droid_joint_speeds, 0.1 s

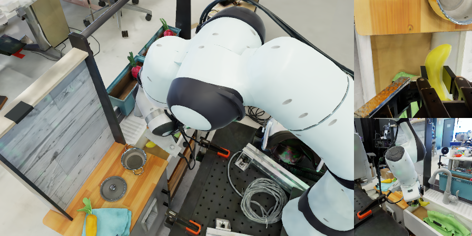R joints 9 57 -17 -109 125 160 -33, 561 -126 23, 43 6 -90, 90 3 43, 24. Camera 223 340 915, 28 -54 -79, -89 -46 0

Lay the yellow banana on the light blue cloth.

[0.00, 0.02, 0.00, 0.01, 0.02, 0.00, -0.02, 1.00]
